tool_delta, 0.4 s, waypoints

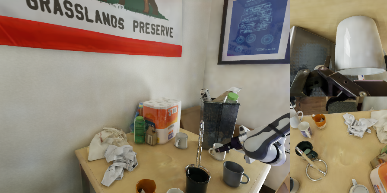R 491 510 819, -40 67 62, -84 0 -54, 87. Camera 573, 0 21 98, 100 -2 0

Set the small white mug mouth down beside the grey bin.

R500500500500500500460
